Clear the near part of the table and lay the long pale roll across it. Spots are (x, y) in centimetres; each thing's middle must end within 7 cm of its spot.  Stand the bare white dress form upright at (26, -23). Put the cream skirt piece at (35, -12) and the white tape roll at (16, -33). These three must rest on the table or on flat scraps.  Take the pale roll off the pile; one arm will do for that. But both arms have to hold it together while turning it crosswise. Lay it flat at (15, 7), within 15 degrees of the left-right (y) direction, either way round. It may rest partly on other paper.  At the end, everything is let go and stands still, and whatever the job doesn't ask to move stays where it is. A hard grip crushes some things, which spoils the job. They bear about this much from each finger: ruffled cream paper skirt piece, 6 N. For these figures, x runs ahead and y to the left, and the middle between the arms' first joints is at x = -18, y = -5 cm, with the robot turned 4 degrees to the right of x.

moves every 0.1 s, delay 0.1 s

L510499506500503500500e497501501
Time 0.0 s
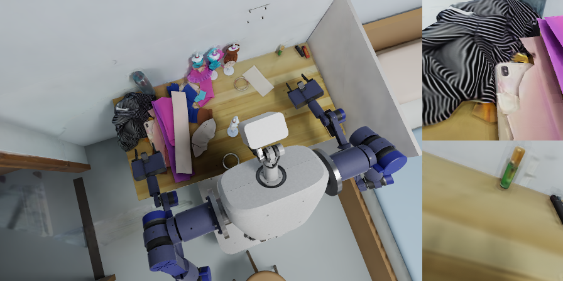C580 R609809391467536587585471544082e682793255 L417801296467537587593499536082e474784152

L536494521502511499500e488505505
L570491536504521499500e478509509
L599489539504529499500e470512513
L620488530504534499500e465513517
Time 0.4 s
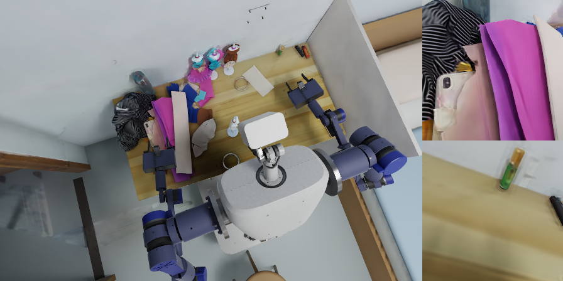C580 R609809391467535587585471544082e682793255 L440799307489534593599498513082e468786154

L631489514505537500500e463511518
L626492495504536500500e464509518
L610496480503532500500e469507517
L583498475503525500500e476504513
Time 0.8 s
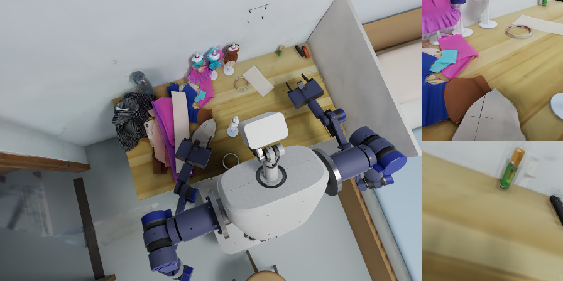C580 R609809391467536587585471544082e682793255 L495796310539529587591499460082e454790161

L546499482501515500500e486502508
L516498494500505500500e495501504
L502497500
L499497501
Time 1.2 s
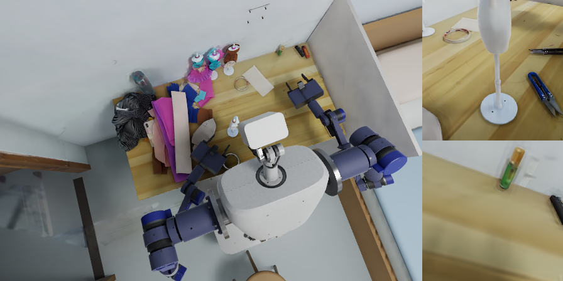C580 R609809391467536587585471544082e682793255 L513796304555529579582500443082e448791164

L499498501
L499498501
L499498501
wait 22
L508502514e510508514
L529502545e536524548
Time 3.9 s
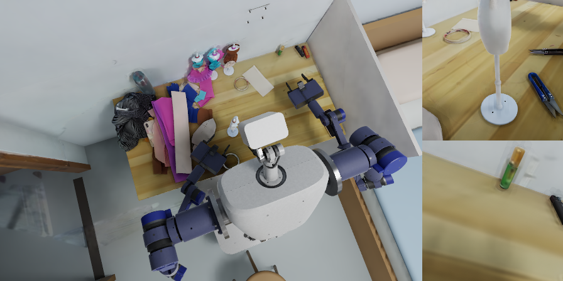C580 R609809391467536587585471544082e682793255 L513796305555529579582500443082e450793167

L548493567e555528573
L543487555e546518562
L520487526e520506529
L504496505
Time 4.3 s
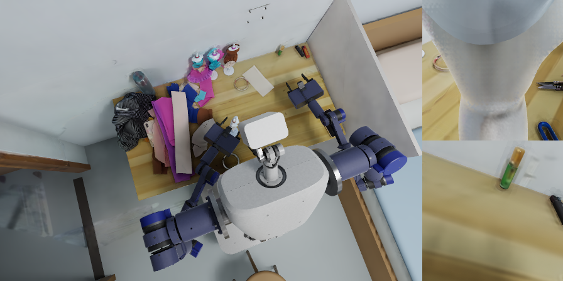C580 R609809391467536587585471544082e682793255 L529793326555528579582500443082e466801188

L500501500
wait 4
L500500500500500500495
L500500500500500500495
L500500500500500500491
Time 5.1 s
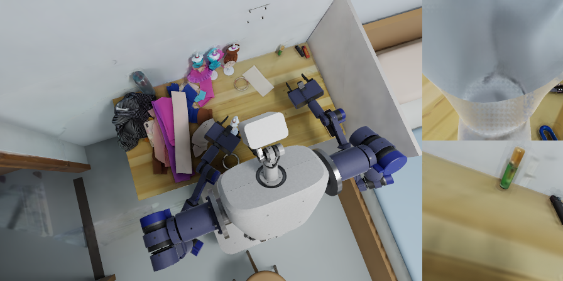C580 R609809391467536587585471544082e682793255 L529793327555528579582501443079e466801189

L500500500500500500491
L500500500500500500491
L500500500500500500491
L500500500500500500491
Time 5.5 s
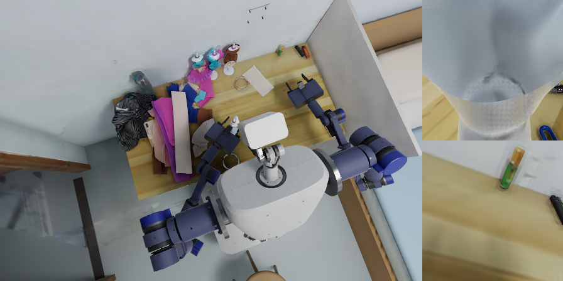C580 R609809391467536587585471544082e682793255 L529793327555528579582501443068e466801189

L500500500500500500491
L500500500500500500491
L500500500500500500491
L500500500500500500491
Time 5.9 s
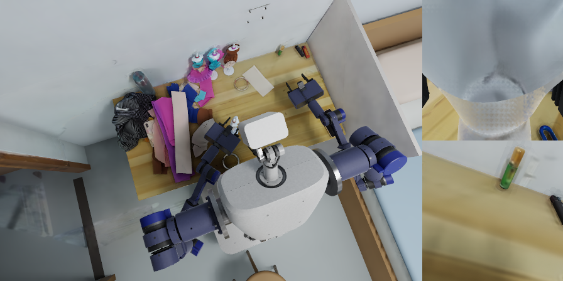C580 R609809391467536587585471544082e682793255 L529793327555528579582501443056e466801189

L500500500500500500491
L500500500500500500491
L500500500500500500491
L500500500500500500491
